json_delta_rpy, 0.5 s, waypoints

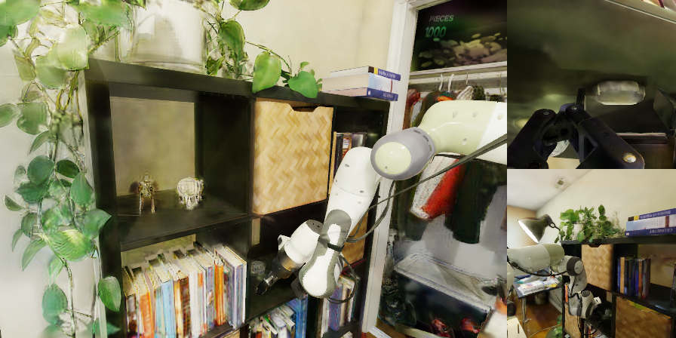R 694 138 -703, 51 13 -85, -26 97 0, 69. Camera 79 696 -103, 77 -61 -19, -62 -79 3

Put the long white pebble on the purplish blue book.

{"arm": {"position": {"x": 7.2, "y": 2.8, "z": -8.8}, "rotation": {"roll": 0.3, "pitch": -1.2, "yaw": 0.5}, "grip": 0.78}}
